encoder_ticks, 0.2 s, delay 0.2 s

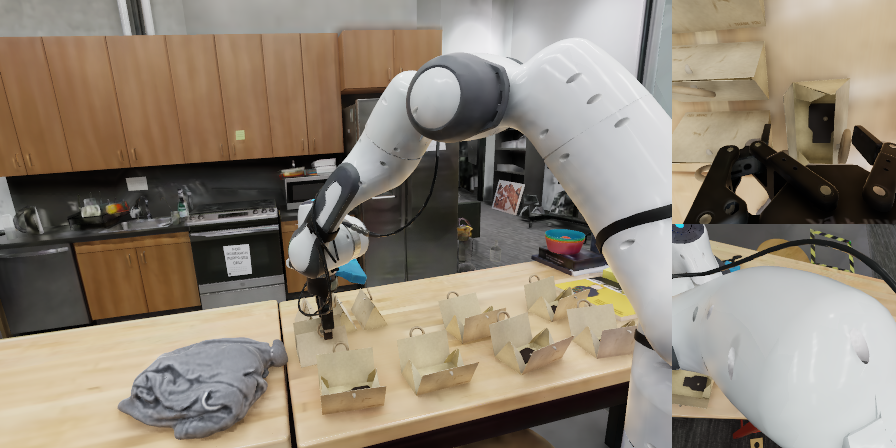R joints 31 34 -5 -108 0 146 -57, 582 283 57, 6 -2 -100, -99 10 -7, 89. Camera -216 438 539, 94 -24 -25, -26 -96 -7
2403,2439,1990,823,2049,3709,1398,89

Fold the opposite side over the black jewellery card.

2392,2420,2015,799,2073,3686,1380,89
